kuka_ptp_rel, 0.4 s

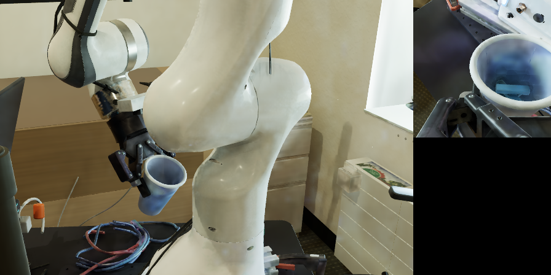R joints 122 -10 6 -158 -7 116 -9, 194 119 160, -35 -43 -83, -78 63 0, 73. Camera -556 61 563, 93 -4 -37, -5 -100 0

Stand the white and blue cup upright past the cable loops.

PTP_REL {A1 -0.94, A2 22.12, A3 -3.64, A4 10.60, A5 -3.90, A6 -5.78, A7 1.86}
GRIP(32.3)
